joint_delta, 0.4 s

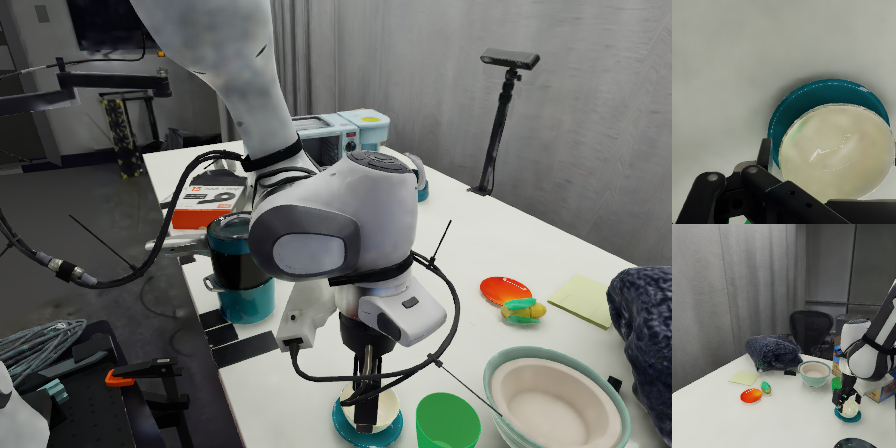R joints 3 21 -15 -143 10 162 12, 442 -120 39, -4 -4 -100, 54 84 -5, 88. Camera 237 -435 519, 40 78 -47, 89 -45 0

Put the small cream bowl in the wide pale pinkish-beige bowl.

R500520501516503502509500
